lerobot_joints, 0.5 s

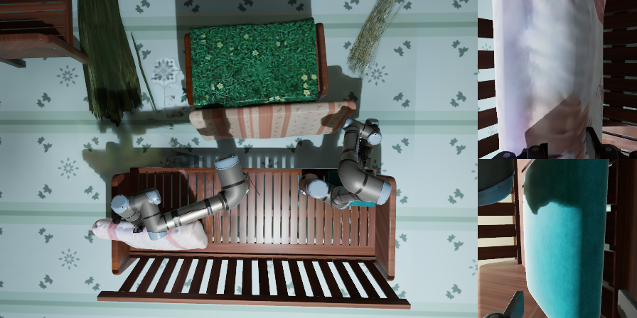R joints -114 -106 -117 -108 69 -101, 121 -543 98, -89 1 -46, 46 -1 -89, 87. L joints 18 -87 -75 -98 119 21, -151 710 490, -51 -1 -86, 86 -2 -51, 38. Camera 219 167 1898, -2 4 -100, 0 -100 -4
{"right_j1.pos": -113.8, "right_j2.pos": -105.5, "right_j3.pos": -116.8, "right_j4.pos": -108.0, "right_j5.pos": 69.5, "right_j6.pos": -101.4, "right_grip.pos": 100, "left_j1.pos": 18.2, "left_j2.pos": -87.3, "left_j3.pos": -75.3, "left_j4.pos": -97.8, "left_j5.pos": 119.2, "left_j6.pos": 21.0, "left_grip.pos": 44}

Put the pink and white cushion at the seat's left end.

{"right_j1.pos": -114.8, "right_j2.pos": -103.7, "right_j3.pos": -115.4, "right_j4.pos": -109.6, "right_j5.pos": 69.7, "right_j6.pos": -102.4, "right_grip.pos": 100, "left_j1.pos": 12.2, "left_j2.pos": -86.4, "left_j3.pos": -79.0, "left_j4.pos": -97.4, "left_j5.pos": 122.5, "left_j6.pos": 14.4, "left_grip.pos": 4}
